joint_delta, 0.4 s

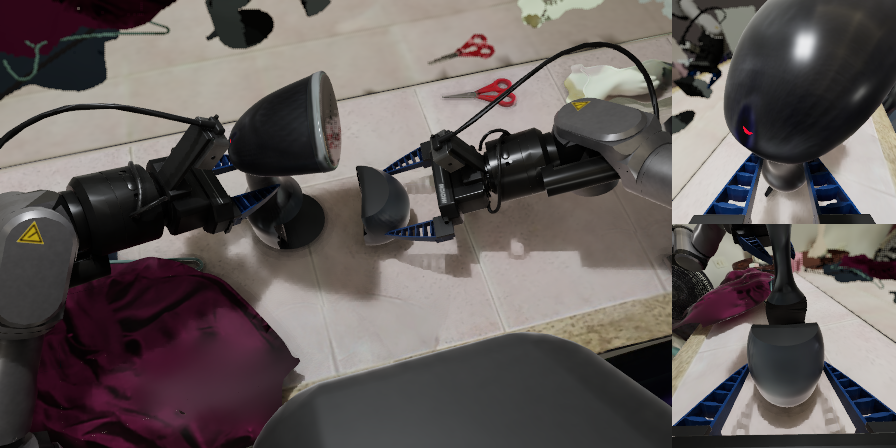R joints 117 -149 -96 -72 5 -55 -22, 424 -153 67, 14 89 -44, 98 -18 -7, 99. L joints -37 36 -10 -99 -94 -66 -49, 461 26 167, 31 -85 -44, -94 -34 0, 46. Camera 130 6 741, 38 -10 -92, -24 -97 0

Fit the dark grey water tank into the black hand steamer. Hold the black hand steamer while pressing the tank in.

R533404486582444488399459 L500500500500500500500454
